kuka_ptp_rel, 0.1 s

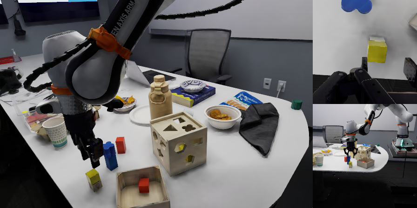R joints 22 50 15 -93 -18 142 -49, 557 403 109, 1 1 -100, -100 -7 -1, 51. Camera 78 555 481, 68 -60 -42, -69 -72 -8

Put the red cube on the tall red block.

PTP_REL {A1 -1.78, A2 -1.85, A3 1.11, A4 -4.57, A5 -1.66, A6 2.29, A7 -5.24}
GRIP(50.3)
